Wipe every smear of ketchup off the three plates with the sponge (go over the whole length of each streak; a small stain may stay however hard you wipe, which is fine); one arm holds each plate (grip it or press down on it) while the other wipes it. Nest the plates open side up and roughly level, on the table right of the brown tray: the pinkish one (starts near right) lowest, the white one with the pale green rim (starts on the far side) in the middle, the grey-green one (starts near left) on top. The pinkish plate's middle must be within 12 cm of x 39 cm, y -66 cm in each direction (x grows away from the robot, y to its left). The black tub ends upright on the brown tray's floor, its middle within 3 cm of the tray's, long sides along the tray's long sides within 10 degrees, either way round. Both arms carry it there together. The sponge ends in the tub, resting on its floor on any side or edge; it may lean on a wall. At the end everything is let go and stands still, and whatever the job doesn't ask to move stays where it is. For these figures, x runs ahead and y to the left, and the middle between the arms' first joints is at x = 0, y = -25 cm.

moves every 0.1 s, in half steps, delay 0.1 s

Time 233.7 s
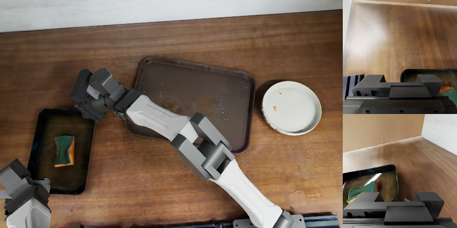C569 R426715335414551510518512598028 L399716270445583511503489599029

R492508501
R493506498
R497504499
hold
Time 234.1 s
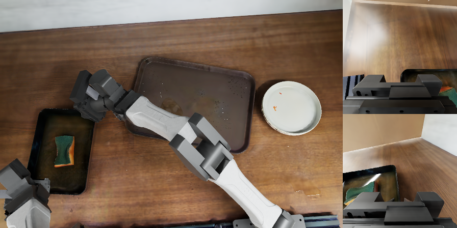C569 R424716335414549511518510598028 L399716270445583511503489599029

hold
hold
hold
R502502499499502498471 L501498502500500500470
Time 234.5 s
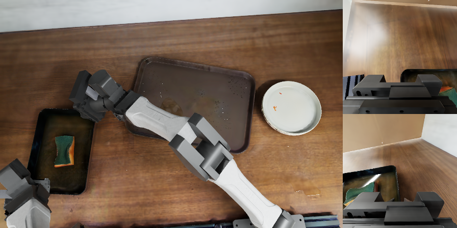C569 R424716335413549511518510598028 L399716270445583511503489599029

R502502499499502498471 L501498502500500500470
R502502499499500498483 L500498500500500500482
R505506496499498496492
R505506496499498496493
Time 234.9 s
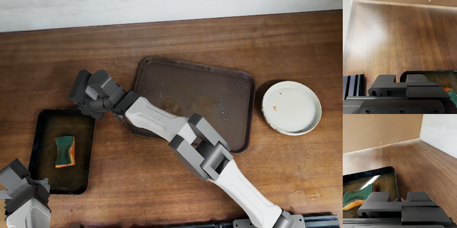C569 R424716336413548513520510597007 L399716270445583511502488599003

R505506496499498496493
R507468489 L500478494
R507430481 L502456487
R509388474 L505430482
R511344469 L505408477
R534324476504508501493 L512404492497514497500
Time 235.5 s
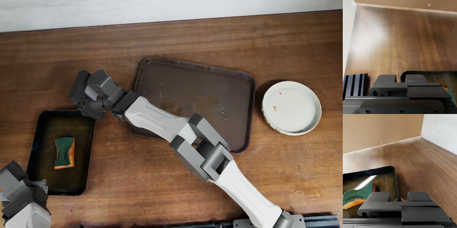C569 R425715334415552511520513597007 L399710268444582511501487599002

R556310486508518506493 L519408507499524496500
R593326496511532509493 L528424535499538496500
R620356502509542508493 L537440551499548496498
R639392514507548508494 L553458573499554496500
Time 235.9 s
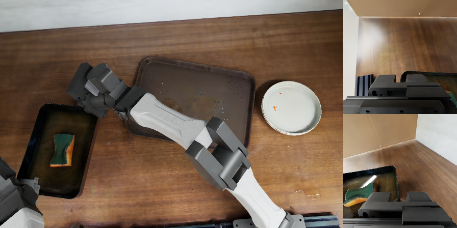C569 R435699331419555520530511595006 L400698270445582516512489599003

R641408522508552512494 L560466590501556496500
R645420525511554513494 L564474601501556497500
R646424525514556517494 L566476609504556499496
R643430521518558517494 L569478619508556498496
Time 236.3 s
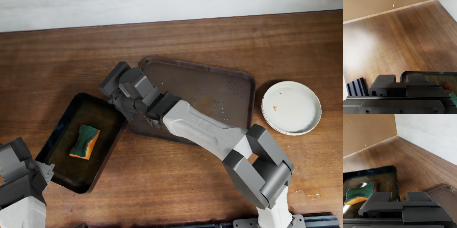C569 R460696331429559538554511583006 L410696281453584528540492591003

R642434524520562517494 L570476629510558499496
R638438525522564516494 L577476637512560498496
R637440528524564515494 L584476643514562498496
R636446524524566515494 L593476647514562498496
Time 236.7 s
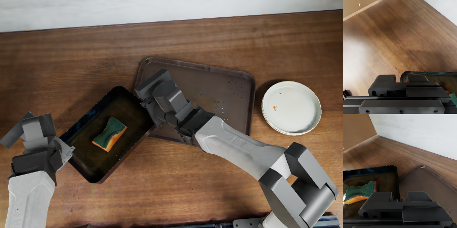C569 R484698329444560557576510564006 L421697297464585538565494576003

R637452521523566514494 L602478648513564496496
R633458521523568512494 L610480648513564494496
R632462519522568510494 L618480647511564494496
R632462519521568508494 L630482645510566493496
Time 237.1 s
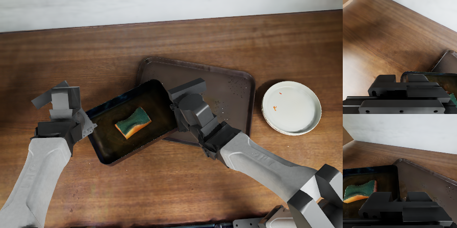C569 R505699328464559573592508539006 L435697317477585548584493553003

R635462516521568508494 L642484644508568493496
R630466513521570506494 L649492637508568491496
R626474506518570505494 L651498630506568492496
R611486498516570503494 L647512619502568493496
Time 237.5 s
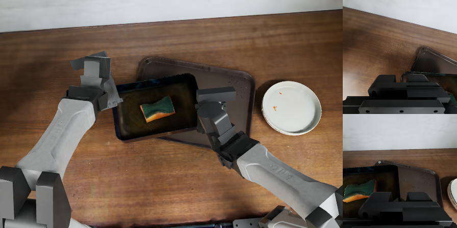C569 R523700328489556582599507509006 L454698340494584555597491525003

R602498491514570504494 L647522606500568494496
R593514487513566502494 L642540589498564494496
R586528487511560503494 L633552575496560495496
R563540493509542503494 L593560542495542497496
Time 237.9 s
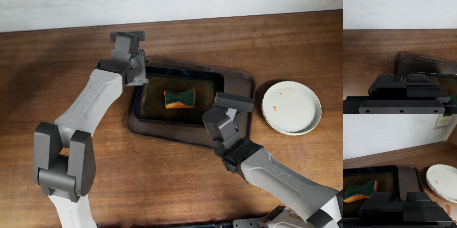C569 R537703327516553584597506478006 L474703359512582555599489494004

R540546500509528503494 L557562515495528497496
R523534505509516503494 L527546498497516499496
R519516513514514504494 L517532501501510497496
R519506513513512502494 L516530499501508497497
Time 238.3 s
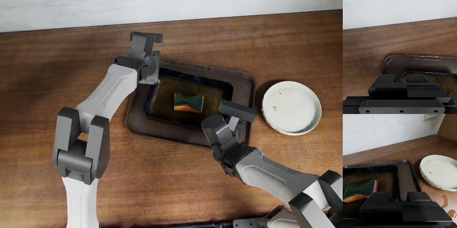C569 R541713324524554581595506468006 L482711363519583552598489482003

R518508511511510501494 L516534497499508496497
R519504507508508499521 L515532493497508497523
R518502503506508500521 L513530489493506498523
R516498499504506501519 L512528486493506498520
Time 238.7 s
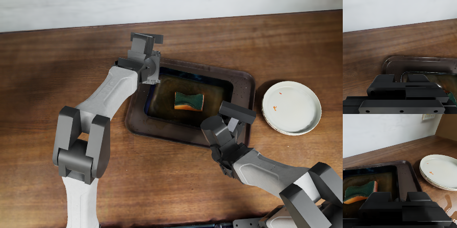C569 R541714326526551582594507466017 L482713364519582554598489481016

R516500497 L513526488493506498500
R515502495 L515526487493506498500
R517504493 L513524488493506498500
R517504493 L513524488493506498500
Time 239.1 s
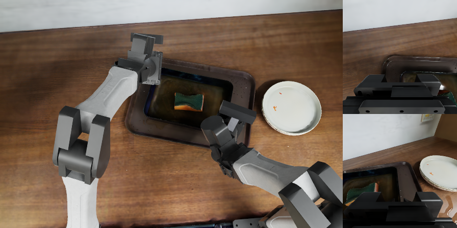C569 R541714327526549583593509465026 L482713364519582554598489481027

R517504493 L513524488493506498500
R517486493 L513504488493506498500
R517464493 L513484488493506498500
R517428493497504499514 L513446488493506498514
R515392495499504498514 L512408490493506498514
R512378498500504500523 L513386496497506497523
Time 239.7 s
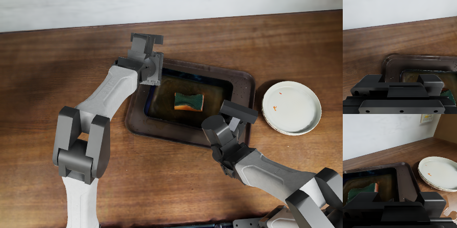C569 R541709326526549583593508465037 L482711363519583552598489481037

R517392493497504499513 L513380494499504498512
R523444480490502495508 L507416483497504499509
R528484474487502492500 L505444475496504499500
R528504474487502492500 L505462475496504499500
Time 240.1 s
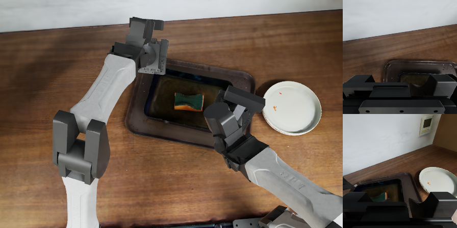C569 R540693329525546585593513466055 L483700366520583553597489481057

R523500480490502495500 L507464481
R520494485494502495500 L508460487
R519492488495502497500 L510458491
R518490490 L510458493503504497500
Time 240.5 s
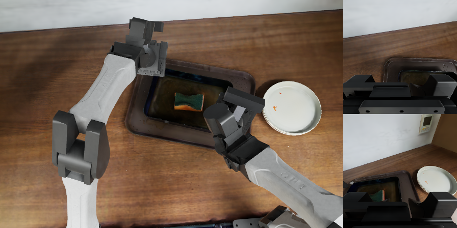C569 R541694327526548583593509465055 L482700364519584550598489481057

R518490490 L510458493503504497500
R516488491 L510458493503504497500
R516488491 L511456494503504497500
R516488491 L511456494505504496500
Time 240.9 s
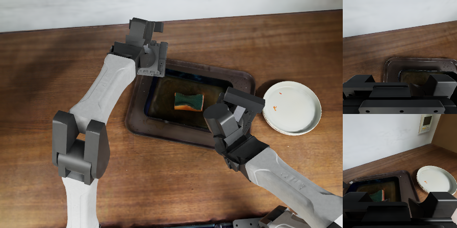C569 R541695327527549583593509465055 L482700363519585550598489481057

R516488491 L511456496505504496500
R517488493 L511456496505504496500
R515488493 L511456496505504496500
R514488491 L511456496505504496500
R514486491 L511456496505504496500
R514486491 L511456496505504496500
R514488491 L510456497505504496500
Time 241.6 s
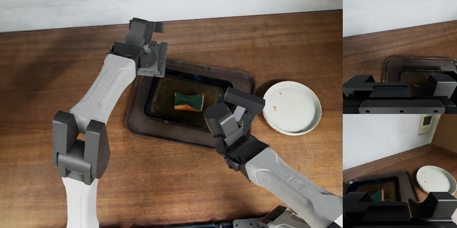C569 R541695327527549583593508465055 L483700363519585549598489481057

R515486493 L508460499505504496500
R515486493 L504474501
R515486493 L500490500
R515486493
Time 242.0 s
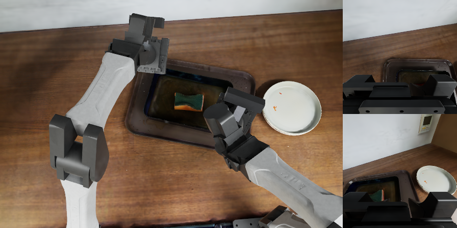C569 R541695327527549583593508465055 L484695363521583551597488480057

R515486493
R511486494
R505488496
R499492498
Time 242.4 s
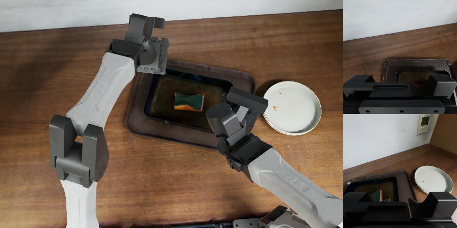C569 R543694326528549582593508464055 L484695363522583551597487479057

hold
hold
hold
hold
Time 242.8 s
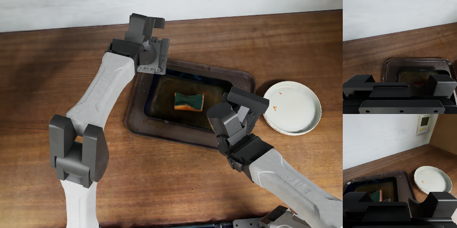C569 R543693326528550582593507464055 L484695363522583551597488479057

R496498501
hold
hold
hold
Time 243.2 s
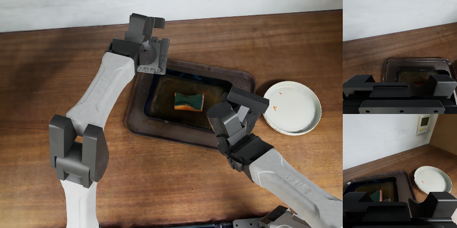C569 R543693326528550582593507464055 L484695363522583551597488479057

hold
hold
hold
hold
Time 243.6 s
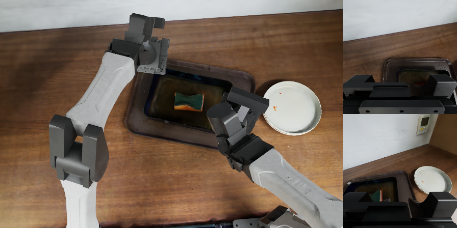C569 R543693326528549582593507464055 L484695363522583551597488479057

hold
hold
hold
hold
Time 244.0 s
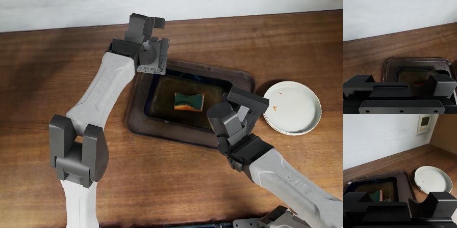C569 R543693326528550582593508464055 L484695363522583551597488479057

done
